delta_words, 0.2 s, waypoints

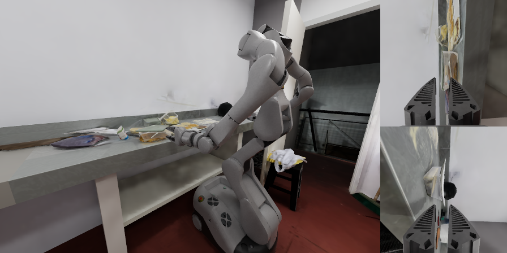R 669 231 1564, -27 5 96, -2 -100 4, 43. L -138 220 800, -67 5 74, 4 100 -4, 43. Camera 300, 0 22 98, 100 0 0

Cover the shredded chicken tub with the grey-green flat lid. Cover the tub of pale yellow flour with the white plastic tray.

done
